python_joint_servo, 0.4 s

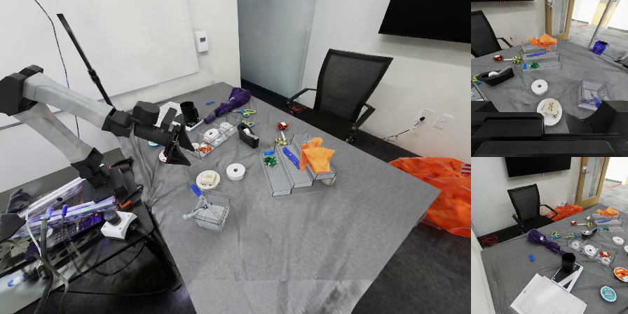R joints -28 79 37 11 8 6, 326 -191 150, 69 -51 -51, -60 -80 -1, 74. Camera 192 -728 610, 39 62 -67, 81 -58 -6
arm.servo_j([-0.481, 1.380, 0.647, 0.190, 0.137, 0.096])
arm.gripper.move(0.074)

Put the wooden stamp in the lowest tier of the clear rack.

arm.servo_j([-0.507, 1.444, 0.602, 0.241, 0.148, 0.101])
